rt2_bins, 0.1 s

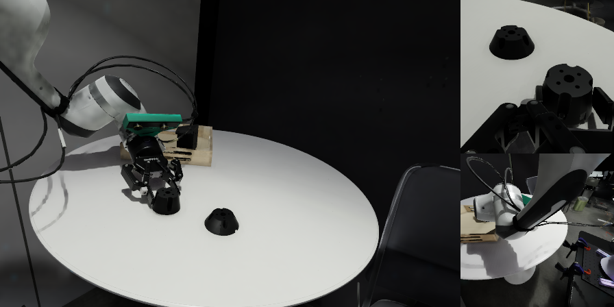R 533 -40 23, -33 -84 -43, -94 34 6, 56. Camera 194 -374 319, 82 44 -36, 51 -85 12

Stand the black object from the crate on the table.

0 128 128 128 128 128 128 208
